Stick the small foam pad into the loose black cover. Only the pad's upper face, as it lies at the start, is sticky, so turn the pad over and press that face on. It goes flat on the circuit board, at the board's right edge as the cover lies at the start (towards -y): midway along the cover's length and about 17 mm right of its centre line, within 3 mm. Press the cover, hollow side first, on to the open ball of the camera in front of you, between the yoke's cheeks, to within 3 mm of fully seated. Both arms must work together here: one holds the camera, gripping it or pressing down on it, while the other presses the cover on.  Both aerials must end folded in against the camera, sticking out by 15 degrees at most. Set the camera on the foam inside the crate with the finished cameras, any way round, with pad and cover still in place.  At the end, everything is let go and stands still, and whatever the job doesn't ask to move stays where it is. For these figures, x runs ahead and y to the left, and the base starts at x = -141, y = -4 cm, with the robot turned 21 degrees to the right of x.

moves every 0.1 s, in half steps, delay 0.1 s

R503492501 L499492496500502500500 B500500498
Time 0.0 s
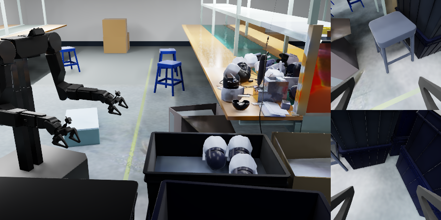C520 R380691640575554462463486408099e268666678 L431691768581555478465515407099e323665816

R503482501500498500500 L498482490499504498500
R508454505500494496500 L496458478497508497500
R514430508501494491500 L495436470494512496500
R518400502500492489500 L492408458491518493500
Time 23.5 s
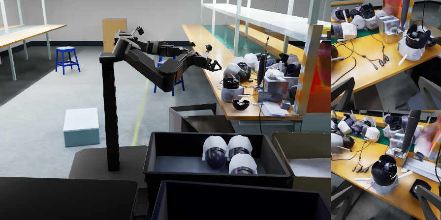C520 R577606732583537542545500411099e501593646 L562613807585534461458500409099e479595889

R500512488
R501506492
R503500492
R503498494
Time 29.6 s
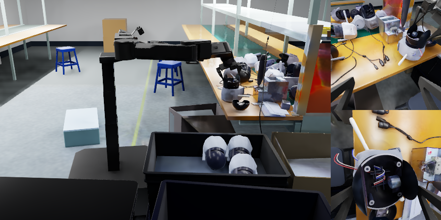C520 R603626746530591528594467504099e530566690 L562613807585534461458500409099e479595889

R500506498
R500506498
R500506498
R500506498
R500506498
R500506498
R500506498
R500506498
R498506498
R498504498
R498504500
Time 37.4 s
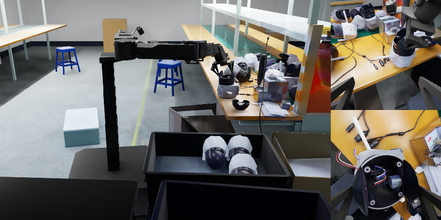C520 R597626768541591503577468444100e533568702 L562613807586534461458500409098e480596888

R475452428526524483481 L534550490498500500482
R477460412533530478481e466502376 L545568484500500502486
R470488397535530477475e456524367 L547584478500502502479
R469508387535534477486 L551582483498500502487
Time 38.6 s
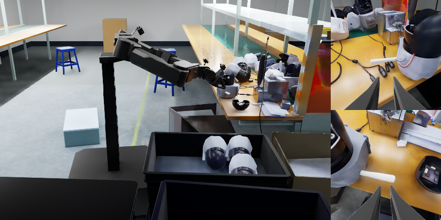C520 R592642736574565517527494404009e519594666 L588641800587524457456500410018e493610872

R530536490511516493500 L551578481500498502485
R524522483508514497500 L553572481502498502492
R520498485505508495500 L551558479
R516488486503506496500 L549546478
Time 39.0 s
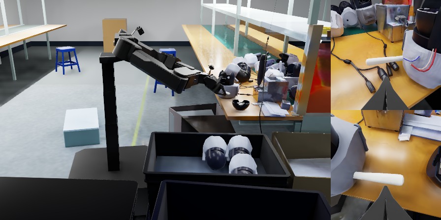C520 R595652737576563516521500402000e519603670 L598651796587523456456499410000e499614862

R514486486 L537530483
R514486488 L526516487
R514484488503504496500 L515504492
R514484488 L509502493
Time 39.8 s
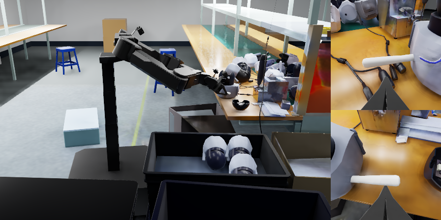C520 R596651736577562515519501402000e519603670 L604657795587525458457499410000e503615855

L502500488
L501502494
hold
hold
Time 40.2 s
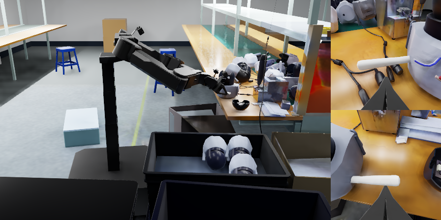C520 R596650736577562515519501402000e519603670 L604657793587525457456499410000e504615854

hold
R500504500498506500500 L506504499500504500500
R500508502498510500500 L512504498500508500500
R500516516500512500500 L529502498500514500500
R502520527500516498500 L539502497500518498500
R510516530501504496500 L543492510502510498500
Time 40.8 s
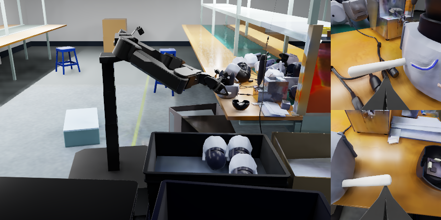C520 R598651734579561505507500400000e519604672 L607656790581523446445498417000e506612850

R517512522501492496500 L534486519504506501500
R530498504499484492500 L518470519
R536490503499476490500 L512458514
R537488497499474490500 L500452498
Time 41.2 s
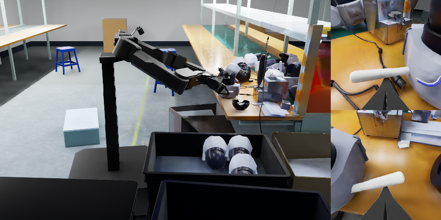C520 R601651742580557519522502402000e520605674 L612653791579525444443500418000e510608847

R540486489499476490500 L493448489
R541482495499478492500 L490452483
R536484501499480494500 L491456479
R528490500499486494500 L492466481
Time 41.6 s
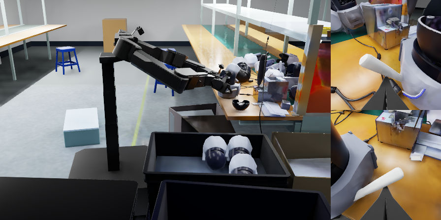C520 R606649744578553534539502408000e520603672 L611647788579526445442501418000e510606849

R522496499499492496500 L492474485
R515500506498492498500 L495480491
R513496510498492498500 L495480493
R513496512498492498500 L497482494
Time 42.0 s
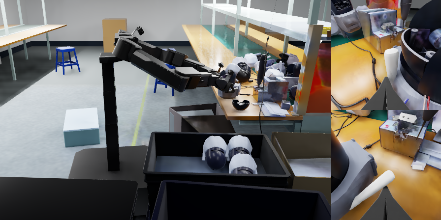C520 R610648744576551540545501411000e521602672 L609644784579526444442501419000e510605849

R510498515498492498500 L497482496
R510500517498490498500 L497484494
R507502523498490498500 L495484491
R506502519498494500500 L495484491
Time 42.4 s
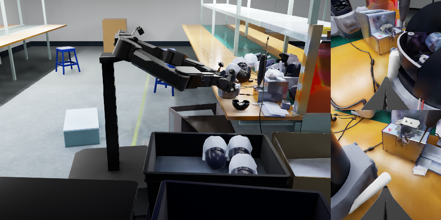C520 R611647744575550544550501413000e521601673 L609643783579526444442501418000e510605849

R502502518 L497486494
R500502516 L498488498
R498502516 L500488502
R498504516 L500488502
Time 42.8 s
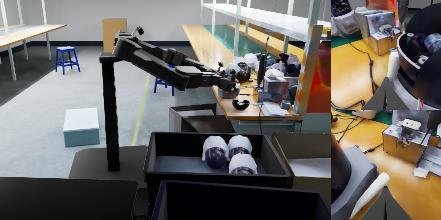C520 R612647745574550545551501414000e522600674 L609643782579526444442501418000e510605849

R498502512 L500490500
R499502506 L500492502
L499496504
L499498504
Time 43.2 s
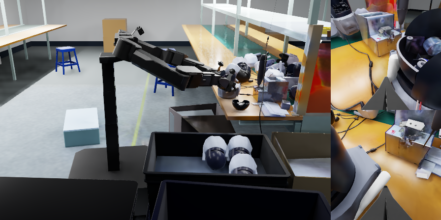C520 R612647746574550545552501414000e522600674 L609641781579525444442500418000e510605850

L499502504
L500504502
L502504502
L502504502
L501504504
L501504504
L502504502
L502504502
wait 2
R497500496 L499500508
R493498489 L498500516
R483494474500504498500 L490494541
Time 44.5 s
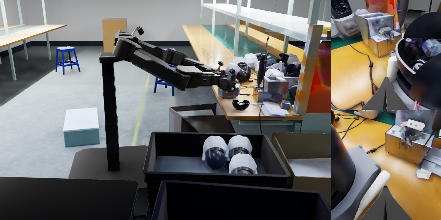C520 R612647747574550545552501414000e522600674 L608641782579524444442500418000e509605851

R473490460501506496500 L482488558
R462492440501518494518 L462474576
R459494430501530490518 L445466579
R443510444504534488534 L428468559497508490514
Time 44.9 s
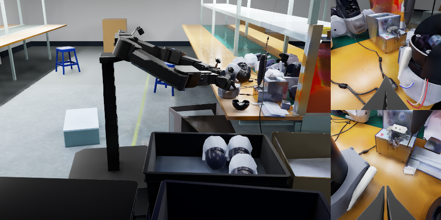C520 R609643736583545533538496408016e518601668 L603636797580525445443500418000e502603863

R438512451506540487522 L420480538496512483506
R446510452508540487531 L413506500498522471507
R454510449508540487521 L406534477497530463500
R470518437506540487531 L410556466495532463508
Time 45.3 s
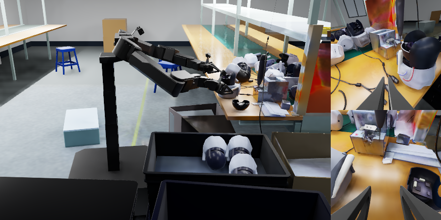C520 R600643724594534505506496400055e514608665 L589629802576503435435513425006e493604875

R478528440506536489522 L414558466495532459507
R486534452505530493528 L416564466496532457510
R494536455505526493517 L418566467497530459507
R500526458505522495509 L424566468497530459510
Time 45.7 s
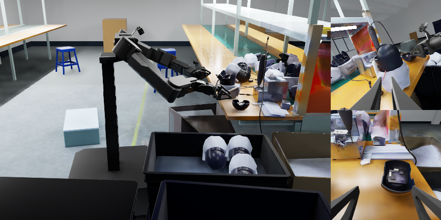C520 R598646715596526487487499401086e511615666 L574632797557477421428534439016e490610875

R499528464502516500500 L421562457496532457507
R496518481502508500500 L431558456495528461510
R497514490 L437556461496526467507
R495514493 L455548472499518480500
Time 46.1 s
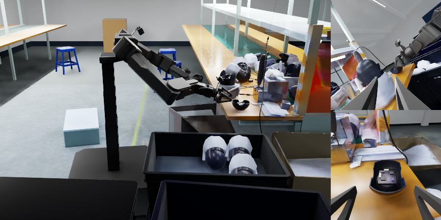C520 R599648710595524480479500402091e510619667 L558639791524457413434558453029e491616871

R495514493 L471540478501510490500
R495514493 L480530483503506496500
R495514493 L488526486
R497512496 L490524487
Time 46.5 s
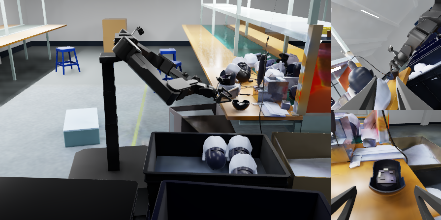C520 R598649710595525480479501402091e509619667 L556641790519456412436562455029e492618868

R499506496 L490524487
R500504498 L490522487
L488522486
L489518488
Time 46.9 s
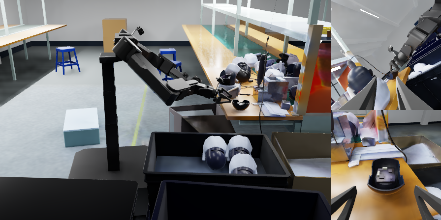C520 R598649710595525479478501402091e509620667 L555643789519457412435561456029e492619868

L495512493
L498506498
hold
hold
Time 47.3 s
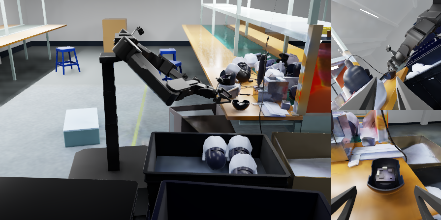C520 R598649710595525479478501402091e509620667 L554644788519457412434561456029e492619867

hold
R506506497
R515512496500500502500
R525520493
R529520492
R528516490502504502500
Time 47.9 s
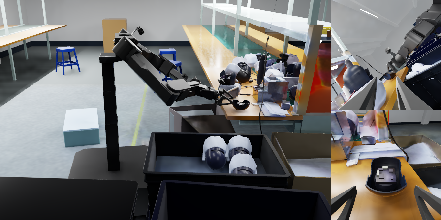C520 R601652709595525480479500402091e509621668 L554644788519457412434561456029e492619867

R517506490
R515504494
R516504498
R519504496
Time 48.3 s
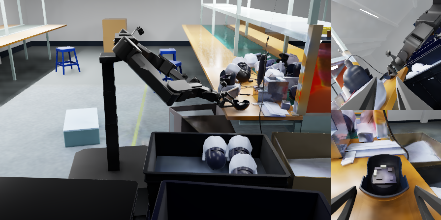C520 R604655708594527478478500403091e510621670 L554644788519457412434561456029e492619867

R517502496
R519500494
R514496498
R512492498
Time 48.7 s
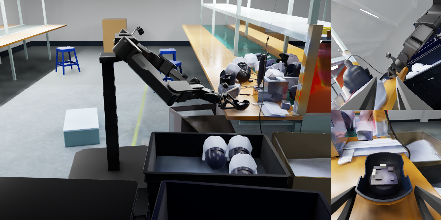C520 R606658707594528478477500403091e510622671 L554644788519457412434561456029e492619867

R514490500
R512490500
R510488499
R508486501502500498466
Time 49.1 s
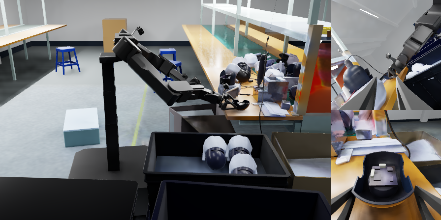C520 R607658707594528478477500403091e511622672 L554644788519457412434561456029e492619867

R508486501502500498466
R508486501500498498479
R508486501500498498489
R506488499500500498489
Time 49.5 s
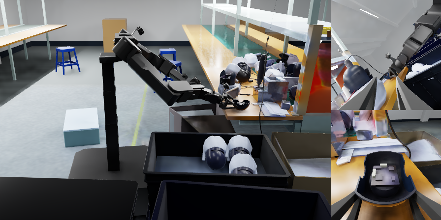C520 R607657707594527479478500403069e511622672 L554644788519457412434561456029e492619867

R502494498500500498489
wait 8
R500504498
R500504500
hold
hold
R495502491
R492502485
R484502472498500502490
